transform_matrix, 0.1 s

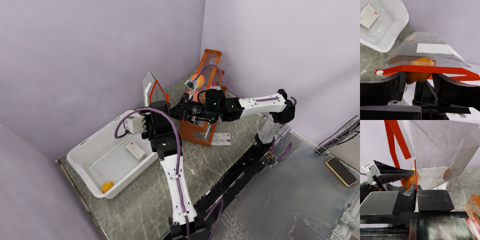R 323 90 416, 86 51 -4, 42 -75 -50, 2. L 337 130 416, 83 -21 -51, 42 -35 83, 66. Camera -76 389 1049, 43 -39 -81, -68 -74 0
right matrix: 0.282 0.423 0.861 0.323 -0.417 -0.754 0.507 0.090 0.864 -0.502 -0.036 0.416; gripper: 0.002
left matrix: 0.359 0.425 0.831 0.337 0.911 -0.352 -0.213 0.130 0.202 0.834 -0.513 0.416; gripper: 0.066

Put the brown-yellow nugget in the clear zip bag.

right gripper: 0.000
left matrix: 0.372 0.407 0.834 0.336 0.908 -0.348 -0.235 0.129 0.195 0.845 -0.499 0.421; gripper: 0.038
